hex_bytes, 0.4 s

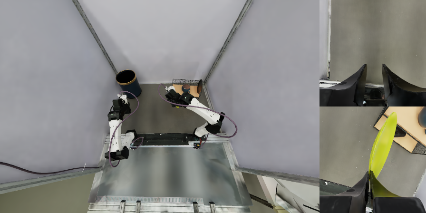R 93 664 412, -10 74 66, 91 -19 36, 3. L -322 716 380, -7 71 70, 100 1 9, 32. Camera 962, -4 87 49, 100 4 0

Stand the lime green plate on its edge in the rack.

8A38D98B88D9840936FFF800800800800800800A4E
